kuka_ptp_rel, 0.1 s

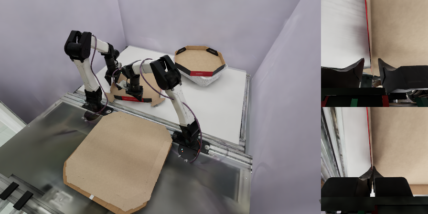R joints 69 126 98 -55 -5 -37, 156 87 18, -4 14 -99, 96 27 0, 1. L joints 9 93 54 -52 0 -9, 220 334 21, -2 0 -100, 30 -95 -1, 41. Camera -439 -318 735, 61 26 -74, 40 -92 0

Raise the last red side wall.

R: GRIP(0.0)
L: PTP_REL {A1 -0.01, A2 -0.88, A3 1.35, A4 -2.48, A5 0.14, A6 0.06}
L: GRIP(48.2)
